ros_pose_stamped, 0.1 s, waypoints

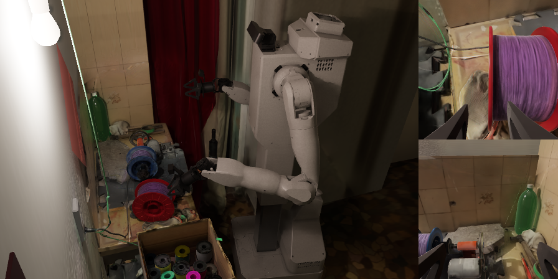R 451 -288 420, 100 5 -5, 5 -100 -1, 89. L 556 289 210, 78 -4 -62, -4 -100 0, 38. Camera 495 1589 1370, -7 -82 -56, -100 9 0
right_pose: {position: {x: 0.4513, y: -0.2877, z: 0.4201}, orientation: {x: -0.726, y: -0.016, z: -0.687, w: 0.021}}
right_gripper: {position: 0.0895}
left_pose: {position: {x: 0.5561, y: 0.2894, z: 0.2102}, orientation: {x: 0.900, y: -0.019, z: 0.435, w: 0.011}}
left_gripper: {position: 0.0380}

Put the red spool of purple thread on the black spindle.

right_pose: {position: {x: 0.4502, y: -0.2886, z: 0.4198}, orientation: {x: -0.726, y: -0.014, z: -0.687, w: 0.021}}
right_gripper: {position: 0.0893}
left_pose: {position: {x: 0.5552, y: 0.2858, z: 0.2086}, orientation: {x: 0.900, y: -0.024, z: 0.436, w: 0.016}}
left_gripper: {position: 0.0374}
